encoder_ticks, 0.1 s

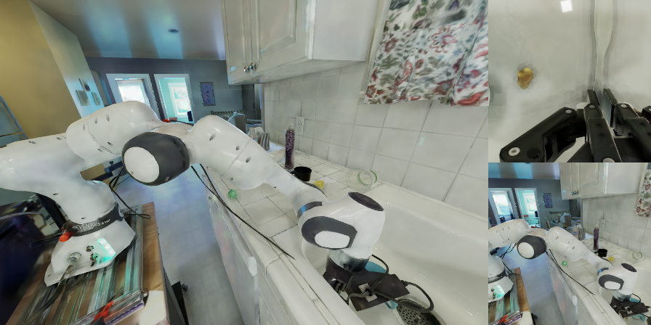R joints -40 73 -1 -58 -3 126 -111, 545 -481 15, -10 4 -99, -95 30 11, 11. Camera 214 -600 585, 46 80 -38, 85 -52 -7
1592,2879,2040,1385,2018,3481,787,11

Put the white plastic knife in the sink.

1594,2875,2039,1381,2018,3481,788,0
